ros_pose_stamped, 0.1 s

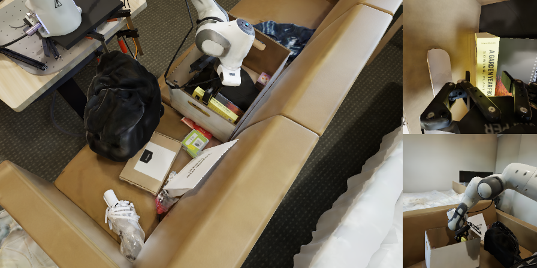R 599 134 155, -16 -29 -94, -4 96 -29, 60. Camera 920 -367 1029, -26 37 -89, 81 58 0
pose: {position: {x: 0.5990, y: 0.1343, z: 0.1548}, orientation: {x: 0.009, y: -0.985, z: 0.148, w: 0.084}}
gripper: {position: 0.0602}

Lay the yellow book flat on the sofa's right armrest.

pose: {position: {x: 0.6210, y: 0.1492, z: 0.1481}, orientation: {x: 0.022, y: -0.988, z: 0.132, w: 0.077}}
gripper: {position: 0.0603}
